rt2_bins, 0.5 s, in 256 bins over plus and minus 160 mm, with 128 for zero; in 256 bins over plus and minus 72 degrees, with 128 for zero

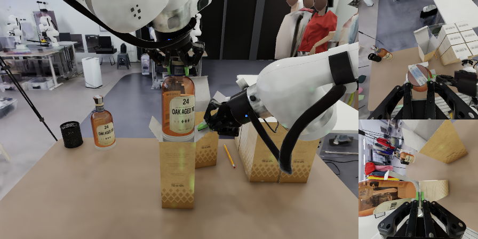R 435 -57 267, 33 72 -61, 2 -65 -76, 3. L 448 18 434, 63 -6 -77, -9 -100 1, 34. Camera -159 -14 580, 90 4 -43, 5 -100 0

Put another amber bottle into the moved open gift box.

0 128 128 128 128 128 128 254 127 128 119 128 128 128 254
